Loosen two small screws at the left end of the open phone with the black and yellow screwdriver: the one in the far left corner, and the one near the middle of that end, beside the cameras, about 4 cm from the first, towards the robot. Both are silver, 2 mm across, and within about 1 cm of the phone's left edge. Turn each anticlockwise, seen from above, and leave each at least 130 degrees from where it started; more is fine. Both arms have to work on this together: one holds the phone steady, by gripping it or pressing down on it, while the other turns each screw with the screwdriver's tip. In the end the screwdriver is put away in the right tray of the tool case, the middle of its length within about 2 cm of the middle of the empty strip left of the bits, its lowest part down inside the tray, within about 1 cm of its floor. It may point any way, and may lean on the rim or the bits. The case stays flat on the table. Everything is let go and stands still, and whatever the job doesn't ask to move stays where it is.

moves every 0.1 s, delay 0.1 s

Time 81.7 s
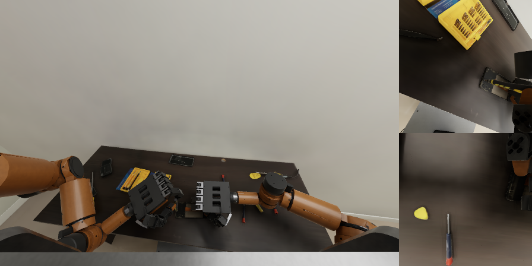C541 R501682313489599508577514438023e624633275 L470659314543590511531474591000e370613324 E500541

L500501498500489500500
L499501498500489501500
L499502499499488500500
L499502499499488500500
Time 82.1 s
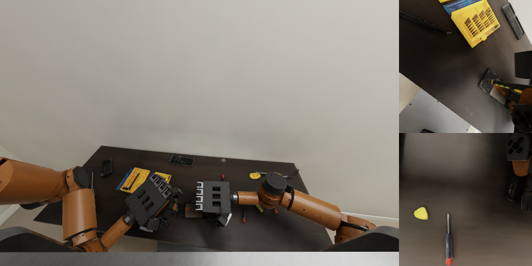C541 R501682313489599508577514438023e624633275 L470659314541590519515474595000e376620316 E500541

L499502499499488501500
L499502499499488500500
L499501498500488500500
L498502499500488500500e504516471
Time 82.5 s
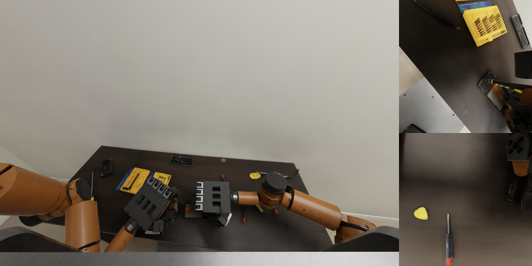C541 R501682313489599508577514438023e624633275 L469659314537590526497474596000e381626307 E500541

L499502499499488500500e503515471
L497503499499490501500
L498502499499492500500
L498502500499494501500
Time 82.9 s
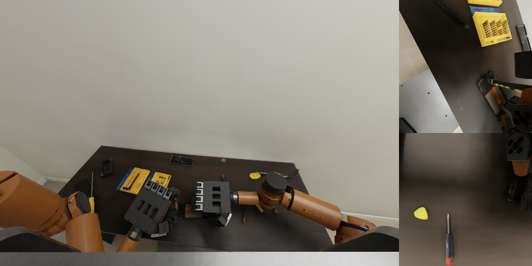C541 R501682313489599508577514438023e624633275 L469659314532589531481474595000e383631297 E500541

L499501500500496501500
L498501500e496504492
L499502499e494504495
L498503500
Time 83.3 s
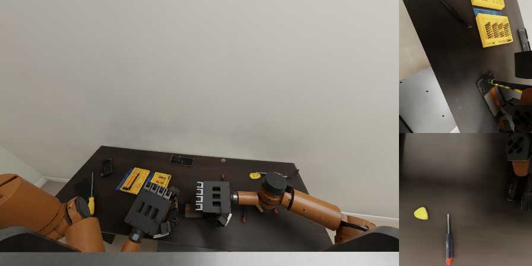C541 R501682313489599508577514438023e624633275 L468659314531589533477474594000e384632293 E500541

hold
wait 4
R500502500 L500499500
R500503500 L500497500
R501503501 L500497500
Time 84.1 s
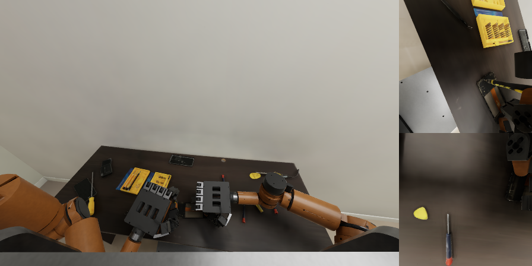C541 R501682313489599508577514438023e624633275 L468659314530590533477474594000e384632293 E500541

R501502501
Re504499507 L500499500500504500500
Re505498508 L500499500500507500500
R501502500 L500500500500513501500
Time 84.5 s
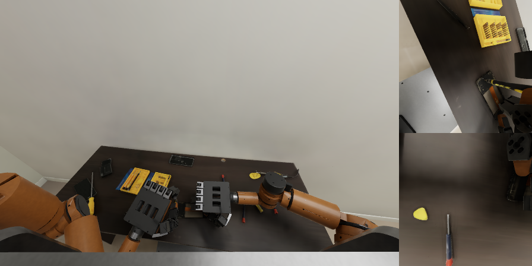C541 R501683313489599508577514438022e625633277 L469658314532589531481474595000e382631296 E500541

L501499500500518501500
L500500501501521501500
L500500501502525501500
L500501502502526501500
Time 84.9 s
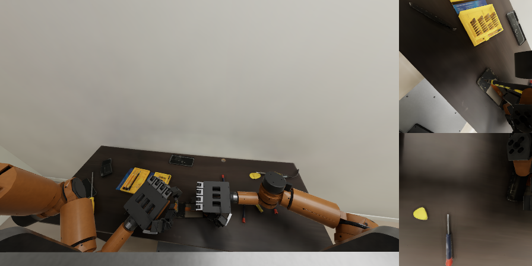C541 R501683313489599508577514438022e625633278 L470657313540589520510474596000e373623311 E500541

Re503499506 L500501502502526501500
Re504499507 L499500502502526501500
L499500503502525501500e498456535
L500500503503525501500e504460528
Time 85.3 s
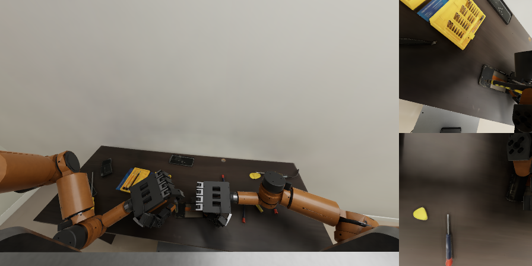C541 R501683313489599508577514438022e626632279 L471657312545589502548473583000e366606329 E500541

L501500500503526501500
L500500502502526500500
L500501502503526500500
L501501501503525500500
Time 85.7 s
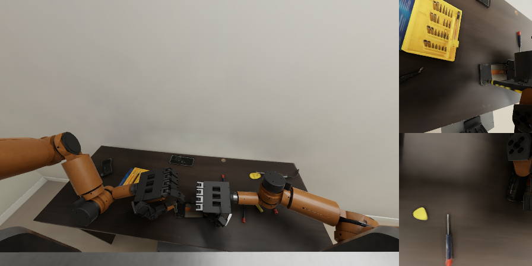C541 R501683313489599508577514438022e626632279 L471657311542589484578472556000e369592338 E500541

L502501500502526500500
L502502500503522500500
Re503499506 L503501500503517499500
Re503498507 L501501499501512499500
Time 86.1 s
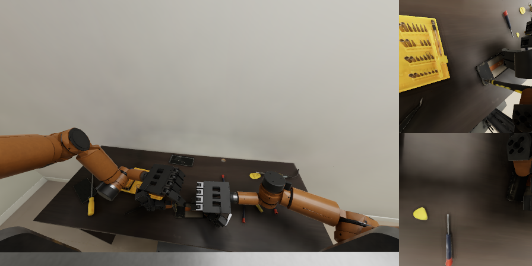C541 R501683313489599508577514438022e626632279 L471658310534590472593472523000e379589339 E500541

L501502499501507499500
hold
hold
hold
